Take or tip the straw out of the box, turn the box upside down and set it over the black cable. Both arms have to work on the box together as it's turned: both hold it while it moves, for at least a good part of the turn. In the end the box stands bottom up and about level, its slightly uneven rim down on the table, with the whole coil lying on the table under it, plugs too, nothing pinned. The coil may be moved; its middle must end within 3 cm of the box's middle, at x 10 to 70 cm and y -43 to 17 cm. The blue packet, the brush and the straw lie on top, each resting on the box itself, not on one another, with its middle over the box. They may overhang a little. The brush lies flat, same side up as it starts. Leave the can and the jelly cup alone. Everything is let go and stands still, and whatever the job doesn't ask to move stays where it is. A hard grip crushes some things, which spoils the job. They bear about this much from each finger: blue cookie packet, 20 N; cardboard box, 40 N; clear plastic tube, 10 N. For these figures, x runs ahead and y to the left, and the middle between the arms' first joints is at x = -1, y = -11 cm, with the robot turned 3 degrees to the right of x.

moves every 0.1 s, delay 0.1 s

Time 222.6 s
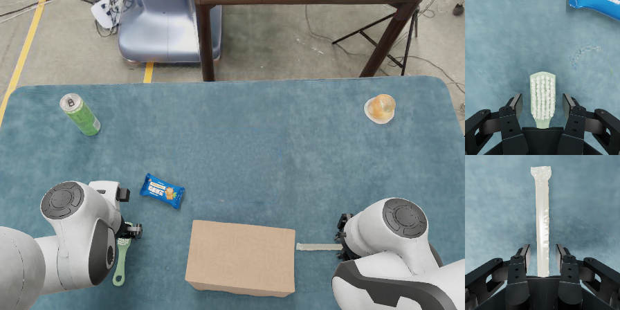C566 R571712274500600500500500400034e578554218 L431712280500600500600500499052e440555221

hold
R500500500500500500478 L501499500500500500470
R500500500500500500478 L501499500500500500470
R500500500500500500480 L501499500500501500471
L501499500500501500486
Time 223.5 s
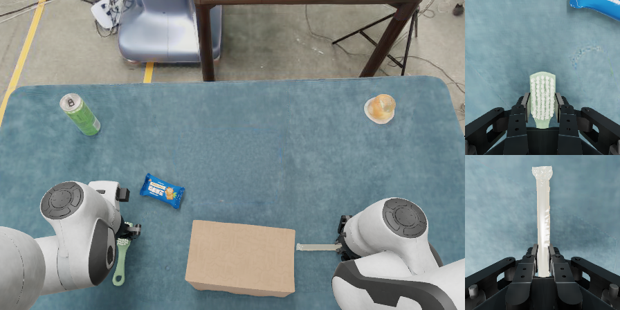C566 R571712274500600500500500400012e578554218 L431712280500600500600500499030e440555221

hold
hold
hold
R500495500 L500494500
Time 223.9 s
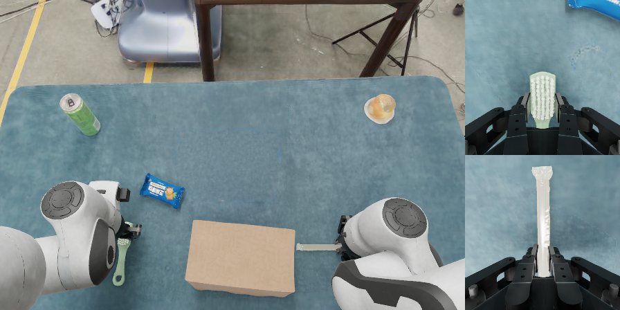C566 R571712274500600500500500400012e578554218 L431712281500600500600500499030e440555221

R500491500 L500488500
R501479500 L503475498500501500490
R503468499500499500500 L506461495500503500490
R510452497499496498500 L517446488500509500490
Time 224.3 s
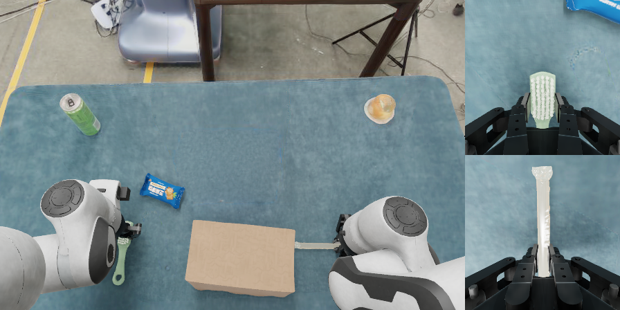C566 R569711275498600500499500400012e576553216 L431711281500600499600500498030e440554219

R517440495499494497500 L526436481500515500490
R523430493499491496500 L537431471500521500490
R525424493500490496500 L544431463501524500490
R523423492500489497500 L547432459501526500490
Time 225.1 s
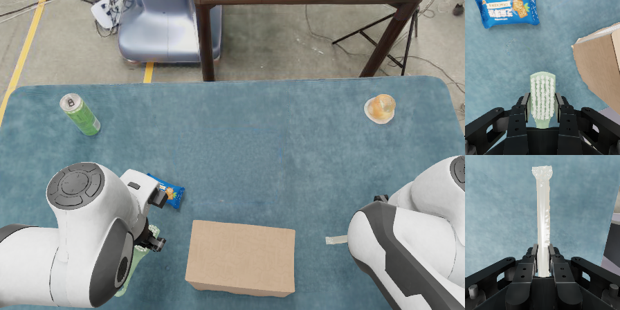C566 R581677276501600496514496401012e557548184 L456676271502600495589496455030e444548176

R504463493500493502500 L540469472502521501490
R500475492500495501500 L537481477501518501490
R497486492499496501500 L537491482500517501490
R496491492499496501500 L538495486500516502490
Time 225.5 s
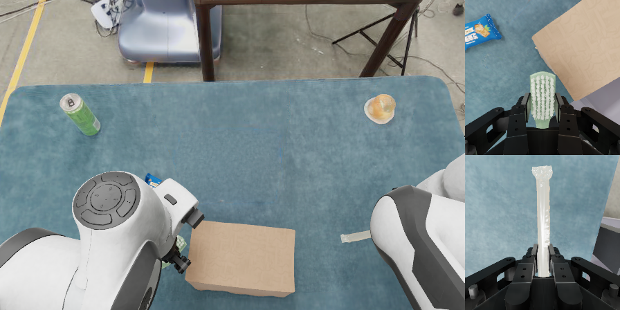C566 R584666276501600497518496402012e554549176 L471665264503600496576496435030e441551162

R496493492500496501500 L540497489500516502490
R496494492500497501500 L531498493500512502490
R496494492500497501500 L532499494499512502490
R496494492500497501500 L534501496499513502490
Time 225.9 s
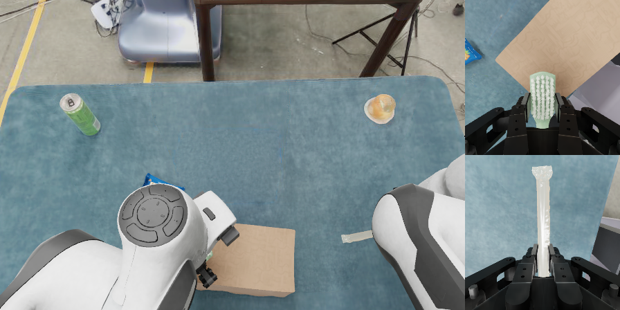C566 R585666276501600496519496402012e554550176 L482664261503600497565496425030e440551162

R496494493 L540502496498514502490
R496495495 L533503497498512502490
R497497496 L536504498498512502490
R497500497 L537504498498513502490
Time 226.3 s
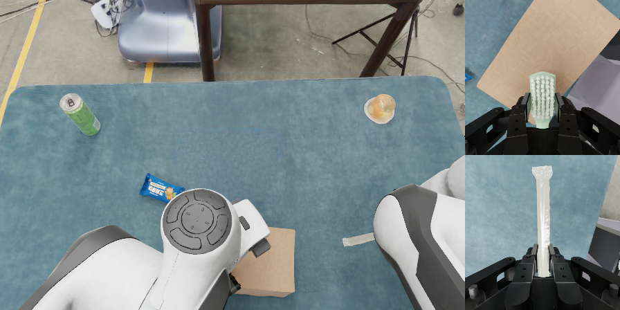C566 R584664275501600496522496403012e553550174 L495663259503600496553496415030e440550166

R498503498 L542503498499514501490
R498503499 L535504499499511501490
R499503501 L537504499499512501490
R500502502 L539504499499513501490
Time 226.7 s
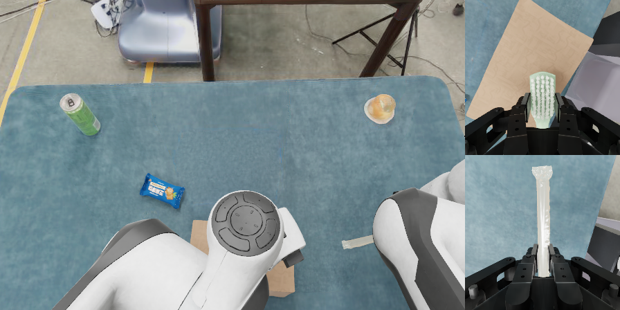C566 R583664274500600496522496402012e552550172 L507662257502600495540495408030e443549172

R500501503 L543504499500514501490
R501501503 L536504500500511501490
R501501502 L533508501500510501490
R501501502 L527511503500509501490
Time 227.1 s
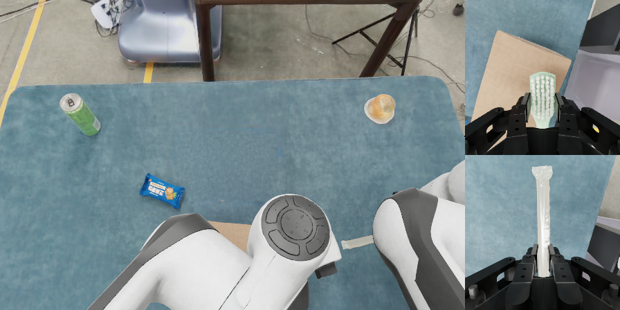C566 R583664274500600496522496402012e552550172 L519662255502600494527494404030e446548178

R501501502 L524512504500508501490
R501501502 L519511505501506501490
R501501502 L512514506501504501490
L507515507
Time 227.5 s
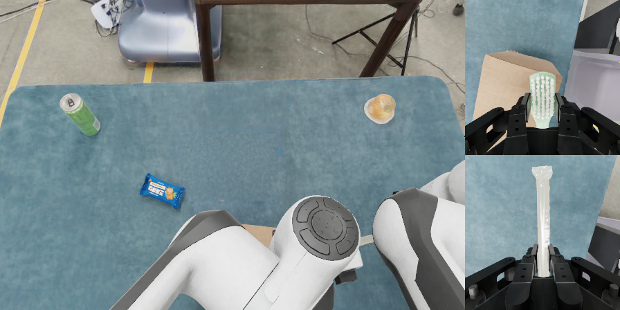C566 R583664274500600496522497402012e552550172 L526664254502600492519492402030e450548183

L502516507
L501515507
L500514506
L500514506503501501490
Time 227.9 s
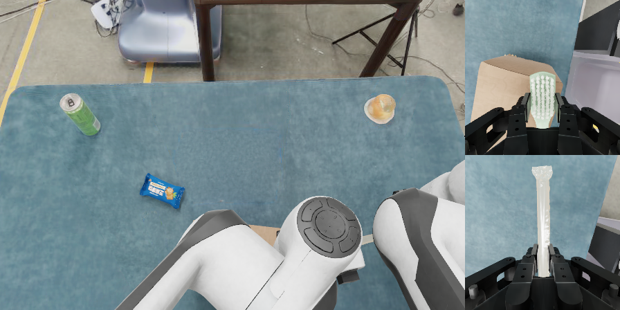C566 R583664274500600497522497402012e552550172 L527667254502600492517491402030e451548186

L499514506503501502490
L498513506503501502490
L496511506503500502490
L495508506503500502490
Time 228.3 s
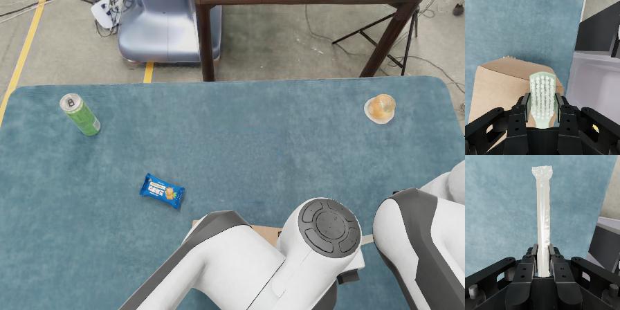C566 R583664274500600496522497402012e553550173 L529669254502600491517491402030e453548188

L495507506503500502490
L495506506503500502490
L495506506503500502490
L494505506503500502490
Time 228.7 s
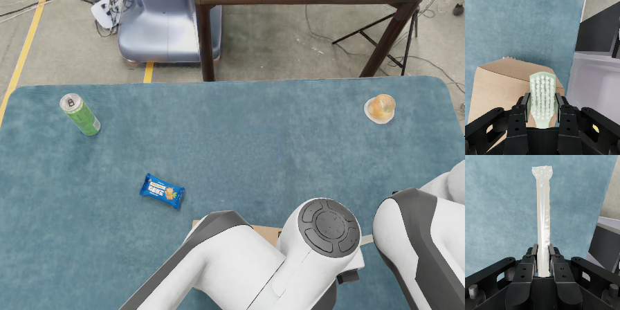C566 R583664274500600496522496402012e553550173 L529670255502600492516491402030e453548188

L495504505
L495503503
L497501502
hold
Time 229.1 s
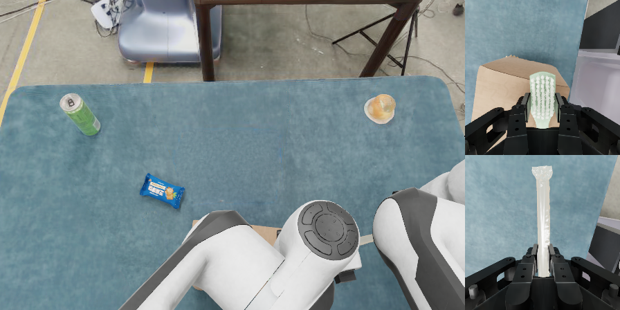C566 R584664274500600496522497402012e553550173 L528671256501600493515493401030e454548189

hold
hold
hold
hold
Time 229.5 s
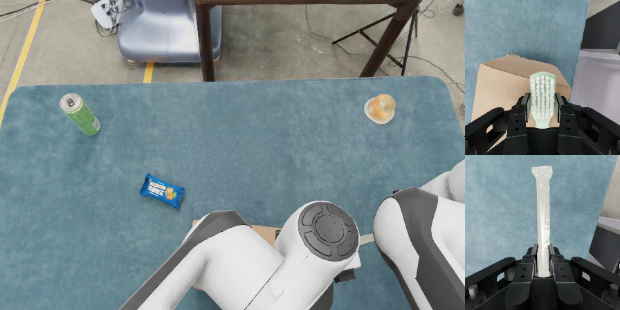C566 R584664275500600497521497402012e553550173 L527671256501600494517494402030e454548189

hold
L500498500500500500514
L500498500500500500514
L500497500500500500514
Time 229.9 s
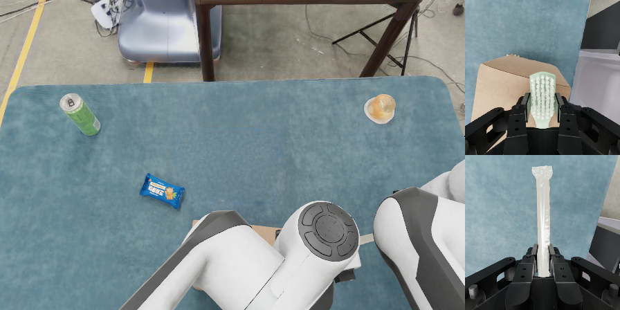C566 R584664275500600497521497402012e553550173 L527671256501600494517494402034e454548189

L500497500500500500506
L500490500
L500484500
L496473503500501500540
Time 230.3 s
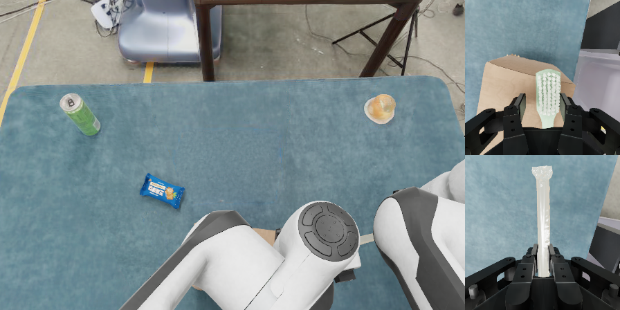C566 R584664275500600497521497402012e553550173 L527671256501600494517494402044e453548188

L491463505500501500540
L478465513500503500540
L467472521500505500528
L465481521499506500516
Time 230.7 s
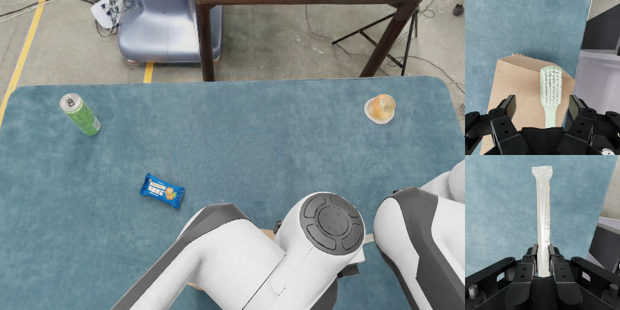C566 R584664275500600497521497402012e553550173 L526665259501600495517495402075e452548185

L462491522499507500500
L461497522499508500500
L458501522499509500500
L468500514499508500500
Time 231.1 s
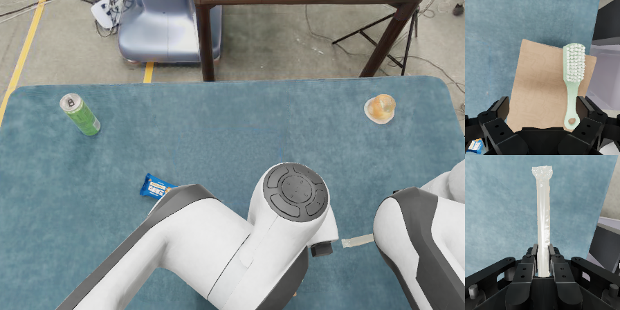C566 R584664275500600497521497402012e553550173 L516662267501600496513496401085e449547184

R494499499 L467500515499507500500
R488499498 L466501517500508499500
R483498498500499499500 L462501522500509499500
R484498499 L470501516500507499500
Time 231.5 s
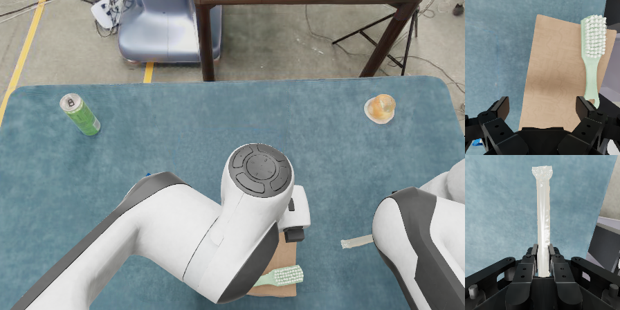C566 R583664274500600496522496403012e553550173 L506663273500600496508496400085e449547185

R472496498500500500500 L469502518500507499500
R462494496501500500500 L469503520500508499500
R452493495 L465505524500509499500
R461492495 L472505519500507498500
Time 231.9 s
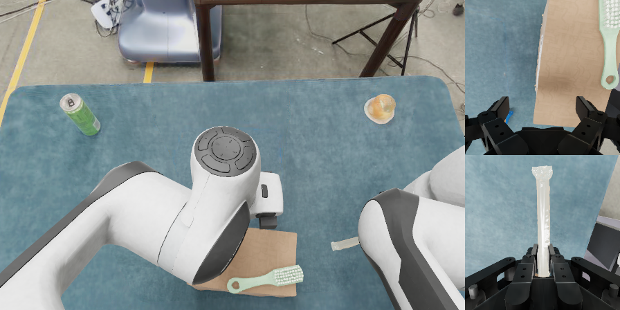C566 R576665274500600494525494403012e553550172 L496663279499600497504497400085e448547186

R460491492502500499500 L472507520499507498500
R459490491 L472508521499508499500
R454490490502500499500 L468509525499509499500
R461491491 L474508522499507499500
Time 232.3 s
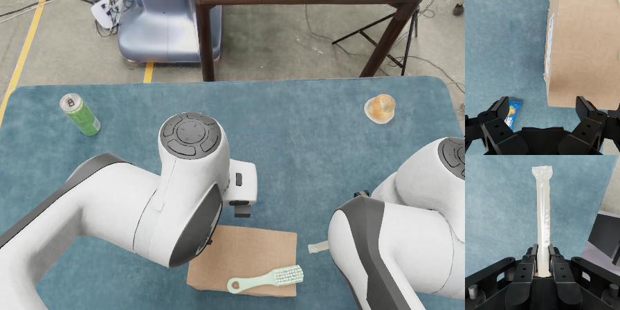C566 R564664273500600493528494404012e552551169 L487664285500600498499498400085e447547188

R459491491 L474512524499507499500
R458491491502501499500 L475515525499508499500
R454491491502500500500 L474518527499509499500
R461491492 L478517524499507499500
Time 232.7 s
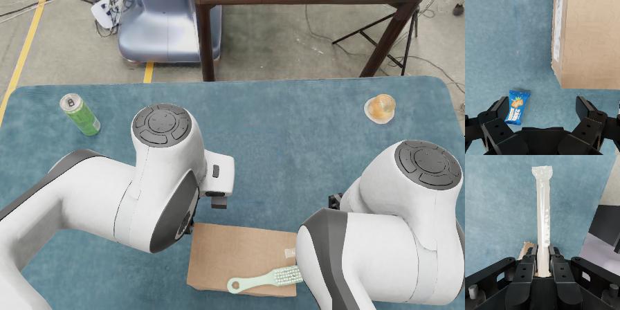C566 R552663271500600493530493405012e552552166 L478666290500600499494499400085e447547191

R460491491 L479522524499507500500
R459491491502501499500 L479527523499508500500
R454491491 L478532524499508500500
R461491492502501499500 L481528521499507499500
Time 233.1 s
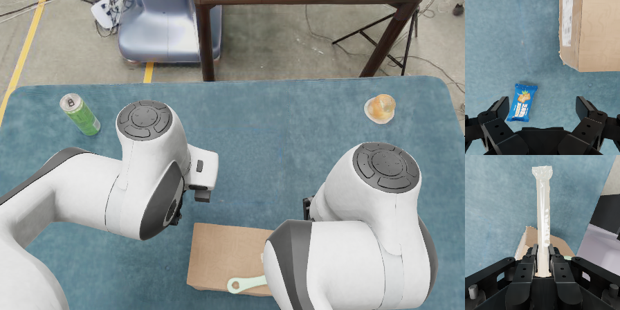C566 R540662270500600493532493406012e552553164 L472672295500600499490499401085e447548197

R460495492502500500500 L480530522499507500500
R459498492 L479532523499508500500
R454501491501500501500 L477535524500508500500
R462502493 L480529521499507500500
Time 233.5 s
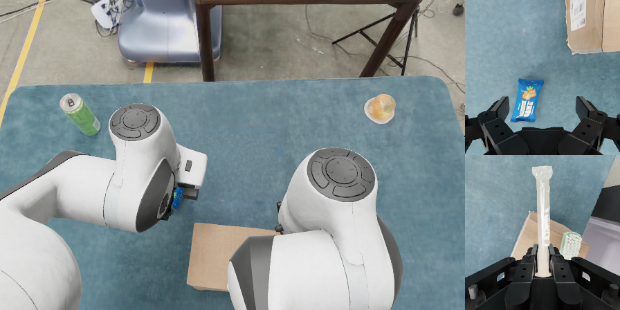C566 R528660268502600494535494406012e552553163 L466681300500600500485500401085e448550206

R465508495 L479530521499507500500
R469512497 L480528521499507500500
R472515498500502502500 L481527521500507499500
R474515499 L483525519500506499500
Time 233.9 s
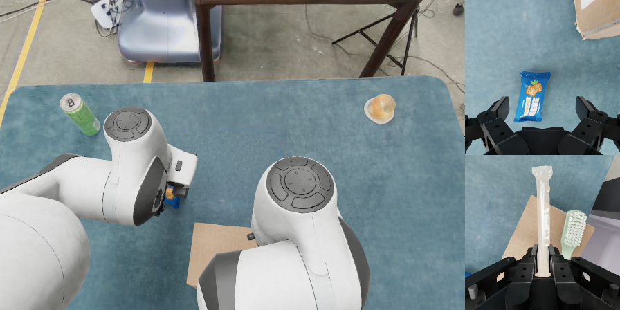C566 R519662265503600493536493407012e551553164 L460689304499600500480500402085e449552214

R479512500 L487519515499505499500
R484513501501502502500 L490516513499504499500
R488513501502503502500 L492512512499504499500
R490514501502503501500 L493511511500503499500
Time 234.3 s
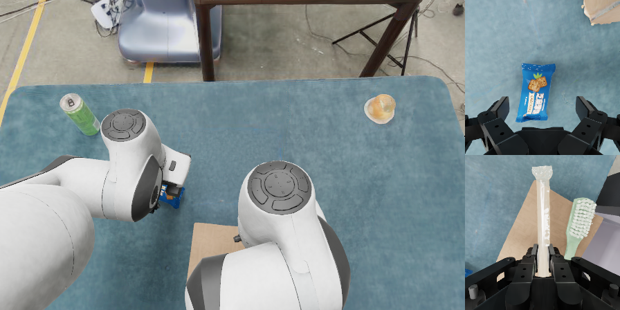C566 R514665265502600492537492408012e551552168 L457694307499600500477500403085e449554220

R492514500502503501500 L492510511500503499500
R493514500502503501500 L492510510499503499500
R496514500502503500500 L493508509499503499500
R498514500502503500500 L494507508499503499500
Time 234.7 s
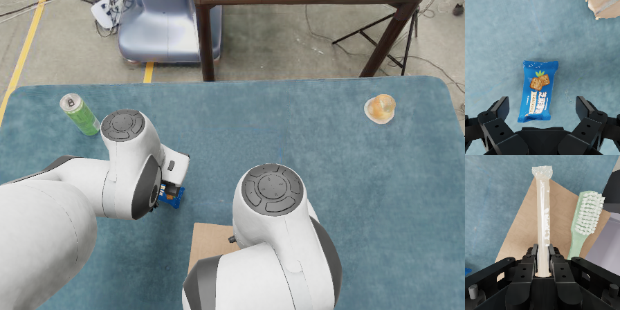C566 R512668265501600492538492408012e552551171 L456696308499600500476500403085e449555222

R500513500502503500500 L496505507
R501510501502503500500 L496504506
R502508501503503499500 L496504506
R502506501503503499500 L496503506
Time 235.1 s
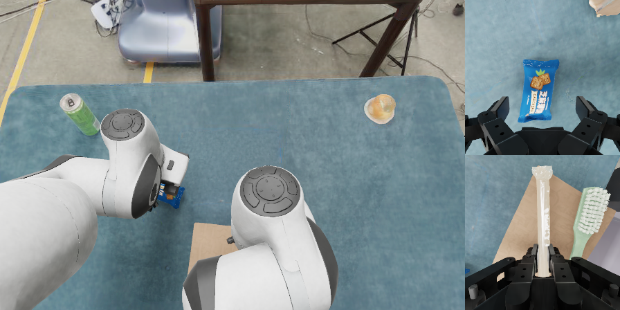C566 R511670265500600491538492408012e552550173 L455697308499600500475500403085e449556223

R502505501503503499500 L497503505
R502504501503503499500 L499503504
R503504501503503499500 L501502502
R503504500502502499500 L503501500
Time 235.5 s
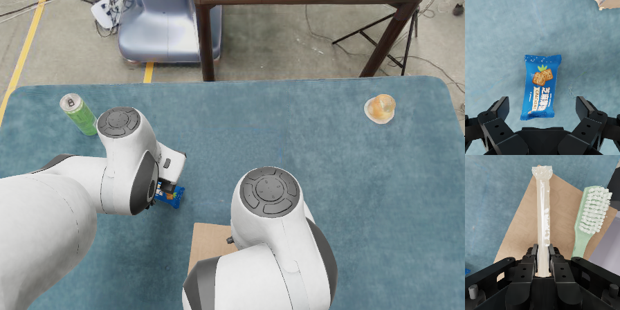C566 R511671265500600492537493407012e552550174 L454698310499600500473500404085e449556224

R502503500 L503499499
L503499498
L502498498
L502498498
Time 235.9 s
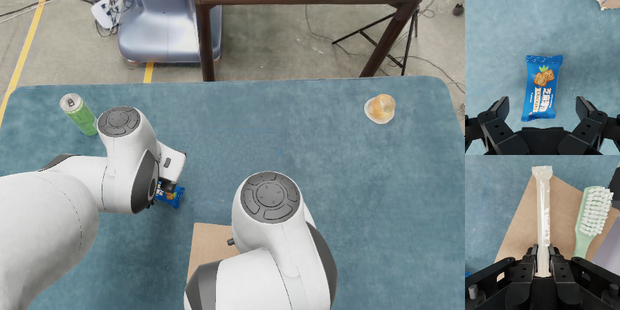C566 R512672265501600493535493407012e552550174 L454698310500600500473500404085e449557225

L501498498
L500498498
L499498498
L499498498
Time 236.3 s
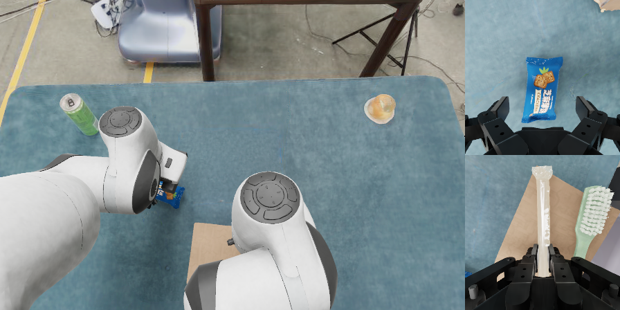C566 R512672265501600493535494407012e552550174 L454698310500600500473500404085e449557225

L499498498
L500498498
L500498498
L500498498
R501498500501500500512 L500498498
R500497500500500500512 L500498498
R500497500500500500510 L500498499
R500496500
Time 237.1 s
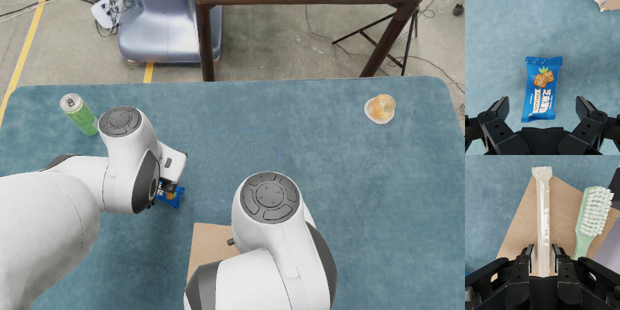C566 R512672265501600493535494407024e552550174 L454698310500600499473499404085e449557225

R500490500
R501483500
R506470500500502500540
R512458499500503500540
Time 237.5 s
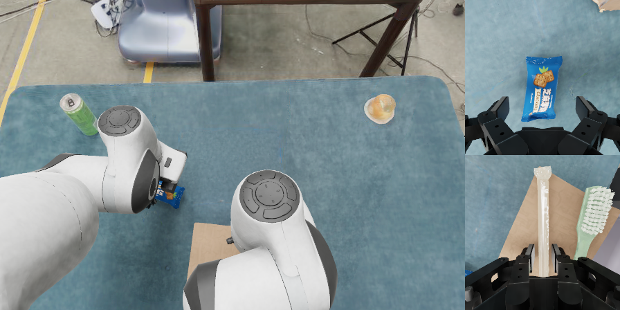C566 R511670266500600494535494407025e552551173 L454698310500600500473499404085e449557224

R511462498500503500540
R519463498500505500540
R527466497500507500533
R533467497499508500521
